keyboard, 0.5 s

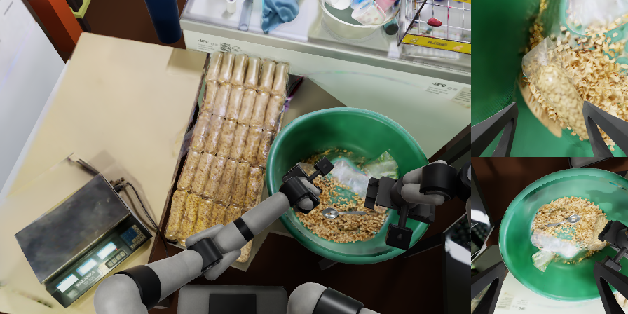R 341 820 229, 8 100 -3, -95 8 30, 90. L 197 1107 400, 22 85 47, 66 22 -72, 65. Camera 1216, -1 92 40, 100 2 0

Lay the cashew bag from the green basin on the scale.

R> x1 L> f10 w2 i1 q3 j1
